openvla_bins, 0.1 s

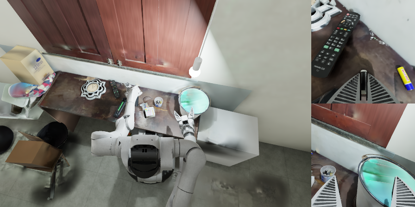R 210 52 1243, -1 -63 77, 95 -25 -19, 119. L -281 -101 1632, -37 0 93, 77 -55 31, 12. Camera 1403, 1 -49 -87

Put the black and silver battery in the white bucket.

128 128 128 128 128 128 253 130 126 121 128 128 128 0
